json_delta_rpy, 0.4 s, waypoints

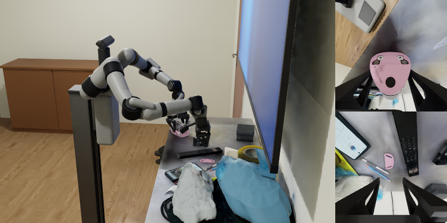R 505 -166 100, 23 0 -97, 1 100 0, 56. L 360 138 39, 18 -18 -97, 73 68 2, 76. Camera 467 -1758 836, -9 94 -34, 100 9 0

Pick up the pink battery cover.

{"right": {"position": {"x": 11.0, "y": -7.5, "z": -88.9}, "rotation": {"roll": -0.7, "pitch": -0.5, "yaw": 0.7}, "grip": 0.63}, "left": {"position": {"x": 1.2, "y": -0.2, "z": -0.2}, "rotation": {"roll": -0.1, "pitch": -0.3, "yaw": 0.0}, "grip": 0.40}}
